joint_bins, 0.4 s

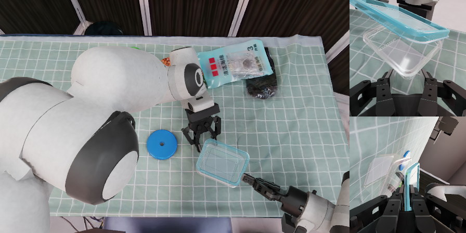R joints -20 18 -23 -161 73 96 18, 285 -228 97, 40 89 -22, -33 36 87, 8. L joints -19 42 -8 -103 -35 107 103, 392 -106 39, -69 -36 -64, -46 89 0, 45. Camera 175 -4 837, 36 2 -93, 10 -99 2

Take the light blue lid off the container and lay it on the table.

128 117 125 125 119 130 148 1 128 130 128 130 129 126 127 107
